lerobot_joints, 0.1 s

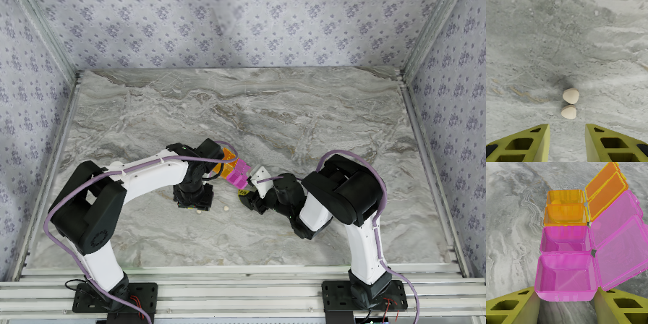R joints 39 118 27 66 -11 -5, 301 -20 12, 57 71 -42, 78 -63 -1, 37. L joints -40 101 62 -51 1 -30, 232 116 35, -1 0 -100, -15 -99 0, 22. Camera -164 -15 963, 50 0 -87, -1 -100 -1
{"right_j1.pos": 39.0, "right_j2.pos": 117.5, "right_j3.pos": 26.6, "right_j4.pos": 65.9, "right_j5.pos": -11.3, "right_j6.pos": -4.6, "right_grip.pos": 40, "left_j1.pos": -40.4, "left_j2.pos": 101.1, "left_j3.pos": 62.5, "left_j4.pos": -51.2, "left_j5.pos": 0.7, "left_j6.pos": -30.0, "left_grip.pos": 24}

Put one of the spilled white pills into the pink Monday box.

{"right_j1.pos": 39.0, "right_j2.pos": 117.5, "right_j3.pos": 26.6, "right_j4.pos": 65.9, "right_j5.pos": -11.3, "right_j6.pos": -4.6, "right_grip.pos": 0, "left_j1.pos": -40.5, "left_j2.pos": 101.9, "left_j3.pos": 62.5, "left_j4.pos": -51.2, "left_j5.pos": 0.6, "left_j6.pos": -30.2, "left_grip.pos": 23}
